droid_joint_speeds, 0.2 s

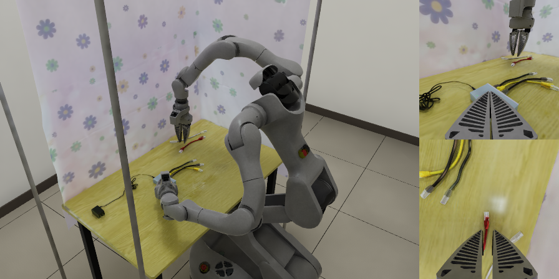R joints 73 13 -173 -81 95 -1 41, 535 -99 57, 0 2 -100, 98 18 0, 20. L joints 91 26 -18 -117 -17 6 -45, 417 197 38, 69 -63 -35, -67 -74 0, 0. Camera -584 1223 1241, 48 -67 -56, -82 -58 0

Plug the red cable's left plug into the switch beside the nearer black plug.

[-0.22, -0.22, 0.25, 0.05, -0.33, -0.21, -0.16, 0.81, 0.01, 0.00, -0.01, -0.01, 0.00, 0.01, 0.00, 1.00]
